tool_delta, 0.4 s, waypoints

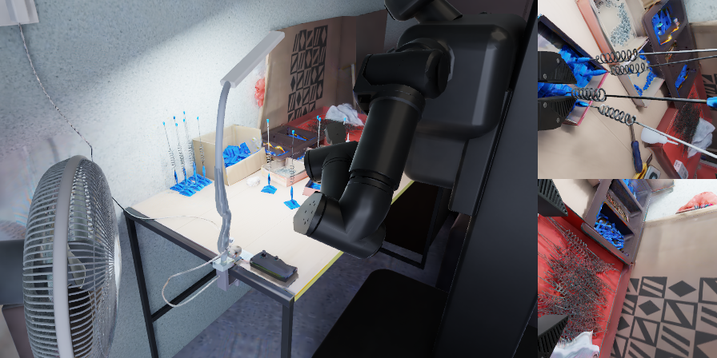R 354 476 1518, -79 58 20, 24 1 97, 108. L 199 575 1092, -3 64 77, 99 -8 11, 15. Camera 626, 0 47 88, 100 -1 0

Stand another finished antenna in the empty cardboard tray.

L499499480500500499501
